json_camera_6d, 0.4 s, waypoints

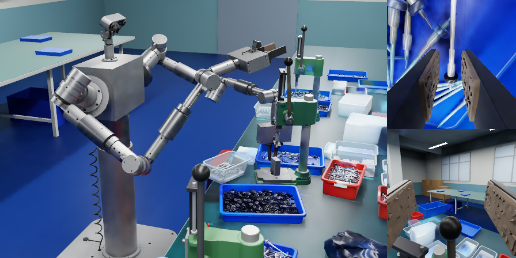R 295 -284 1630, 89 -37 26, 38 32 -87, 60. L 357 127 2095, -1 92 38, -98 7 -20, 18. Base. Camera 863, 0 -94 -34
{"right": {"position": [0.295, -0.284, 1.630], "rotation": [-0.237, -0.876, -0.420, 0.379, 0.315, -0.870], "gripper": 0.060}, "left": {"position": [0.357, 0.127, 2.095], "rotation": [0.216, 0.374, -0.902, -0.976, 0.072, -0.204], "gripper": 0.018}, "base": [0.000, 0.000, 0.000]}

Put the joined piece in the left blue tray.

{"right": {"position": [0.296, -0.283, 1.630], "rotation": [-0.228, -0.877, -0.423, 0.388, 0.317, -0.866], "gripper": 0.060}, "left": {"position": [0.358, 0.120, 2.093], "rotation": [0.215, 0.373, -0.903, -0.977, 0.074, -0.202], "gripper": 0.017}, "base": [0.000, 0.000, 0.001]}
